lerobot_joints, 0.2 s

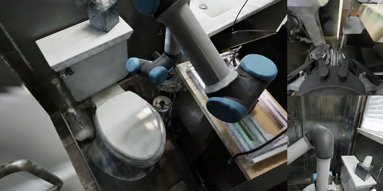R joints -175 -36 126 -162 -139 115, 384 -22 257, -15 -77 -62, -98 20 0, 52. Camera -82 593 1162, 41 -37 -84, -67 -74 0
{"j1.pos": -175.5, "j2.pos": -35.6, "j3.pos": 126.4, "j4.pos": -162.0, "j5.pos": -139.0, "j6.pos": 114.6, "grip.pos": 61}

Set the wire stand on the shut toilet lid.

{"j1.pos": -175.6, "j2.pos": -35.2, "j3.pos": 126.5, "j4.pos": -162.2, "j5.pos": -139.3, "j6.pos": 114.5, "grip.pos": 14}
